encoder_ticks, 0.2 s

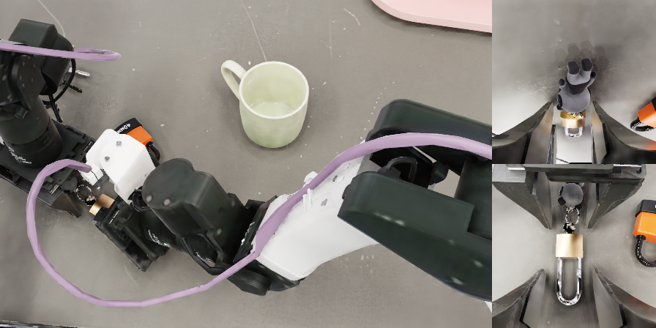R joints 70 122 55 41 5 2, 184 174 21, 38 81 -44, 90 -43 0, 52. L joints -9 90 42 -42 0 -73, 213 239 14, -1 1 -100, 90 -43 -1, 43. Camera -114 -10 728, 48 5 -88, 8 -100 -1
2850,3434,2677,2510,2110,2065,52,1944,3071,2532,1567,2043,1212,43

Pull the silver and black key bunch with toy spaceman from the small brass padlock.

2850,3434,2677,2510,2110,2065,12,1944,3071,2532,1567,2043,1211,0
